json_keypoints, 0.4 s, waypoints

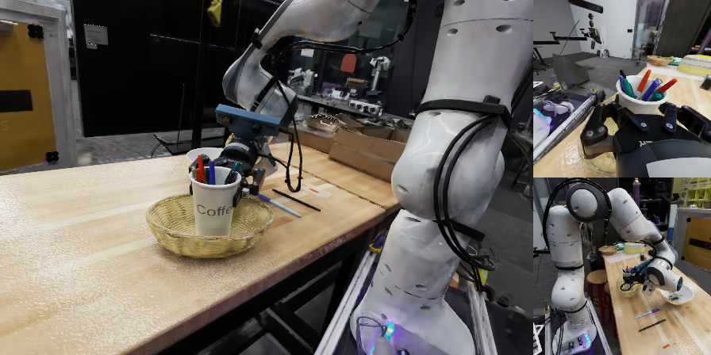R 346 112 103, -25 93 -27, 96 26 0, 81. Camera 56 514 350, 40 -84 -37, -86 -48 16
{"arm": {"points": [376.8, 0.6, 136.2, 297.9, 98.7, 103.2, 395.1, 125.2, 103.4]}}

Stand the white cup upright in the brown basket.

{"arm": {"points": [376.9, 0.1, 124.8, 297.6, 98.5, 93.5, 395.1, 125.1, 93.2]}}
